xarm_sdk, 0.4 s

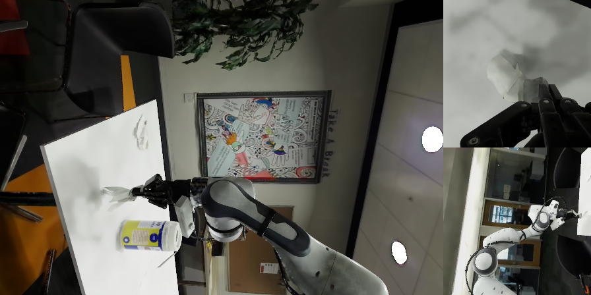R 572 -43 142, -2 -1 -100, 15 99 -2, 6. Camera 188 563 463, 68 -73 -10, 7 -6 100
arm.set_servo_cartesian([571.9, -43.5, 142.4, -179.0, -1.0, 171.1])
arm.set_gripper_position(56)

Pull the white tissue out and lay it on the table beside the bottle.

arm.set_servo_cartesian([587.4, -2.7, 75.9, -179.6, -0.1, 170.1])
arm.set_gripper_position(0)
